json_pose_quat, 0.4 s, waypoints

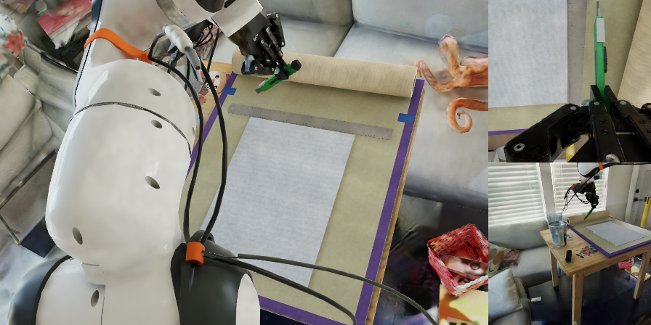R 703 -41 139, 0 -33 -95, 97 -23 8, 7. Camera 151 -179 724, 51 26 -82, 13 -97 -22
{"arm": {"position": [0.703, -0.041, 0.139], "rotation": [0.132, 0.779, 0.605, -0.100], "gripper": 0.007}}

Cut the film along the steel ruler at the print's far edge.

{"arm": {"position": [0.704, -0.024, 0.133], "rotation": [0.156, 0.778, 0.601, -0.101], "gripper": 0.000}}
